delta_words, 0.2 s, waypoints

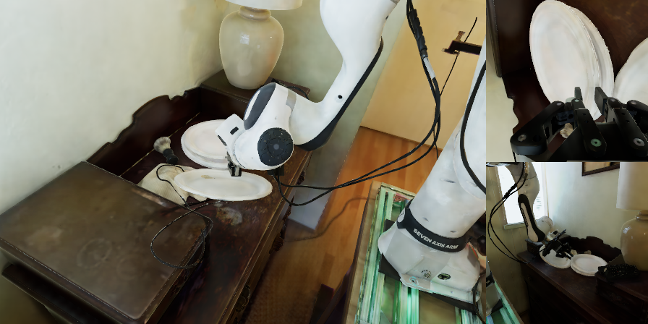R 12 526 664, -22 64 73, 5 76 -65, 25. Camera 605, 6 64 76, 100 -10 0

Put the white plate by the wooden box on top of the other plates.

R right 10 up 80 near 40 tipaway 3 ccw 1 tipright 1 open 7
